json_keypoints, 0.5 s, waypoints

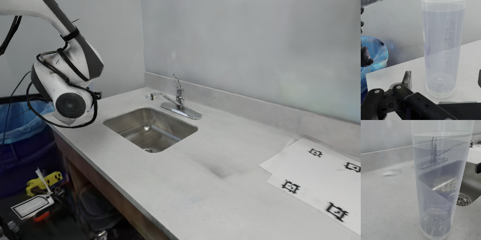R 432 331 127, 47 85 -23, 87 -49 -3, 83. Camera 78 -481 404, 69 57 -44, 64 -77 0
{"arm": {"points": [375.6, 229.0, 154.5, 387.5, 356.4, 128.0, 477.4, 305.5, 125.1]}}

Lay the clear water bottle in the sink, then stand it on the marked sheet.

{"arm": {"points": [422.0, 295.4, 137.5, 434.3, 423.1, 112.6, 524.6, 372.1, 111.4]}}
